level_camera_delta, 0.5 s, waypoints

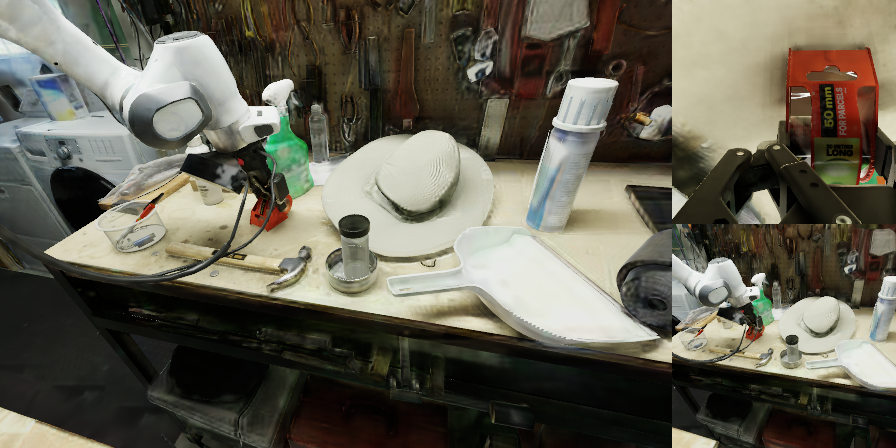R -168 341 596, 17 96 23, -80 0 60, 57. Camera 379, -4 56 82, 100 7 0

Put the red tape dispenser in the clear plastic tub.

R497488499499500500459
